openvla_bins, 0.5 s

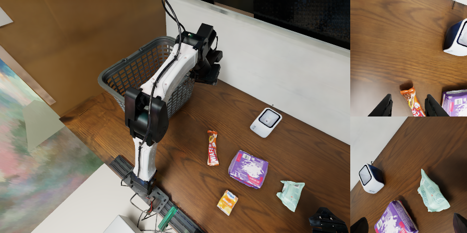R 417 292 458, 54 -27 80, 33 94 10, 75. L 147 -139 674, 49 29 82, 78 27 -57, 31. Camera 755, 0 -56 -83

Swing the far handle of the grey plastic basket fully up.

128 128 128 128 128 128 196 113 90 133 151 118 143 83
